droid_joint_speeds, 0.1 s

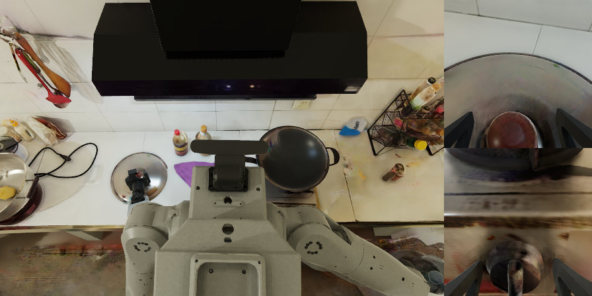R joints 38 -60 38 107 -40 29 -39, 230 -327 77, 89 0 -46, 0 -100 -1, 65. L joints -23 12 16 -86 19 -1 0, 433 503 62, 88 29 -38, 32 -95 1, 75. Camera -155 4 1459, 48 2 -88, 3 -100 -1

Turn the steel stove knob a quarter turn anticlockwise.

[0.00, 0.00, 0.00, 0.00, 0.00, 0.00, 0.00, 0.28, -0.23, -0.01, 0.11, -0.54, 0.06, 0.36, -0.05, 0.15]
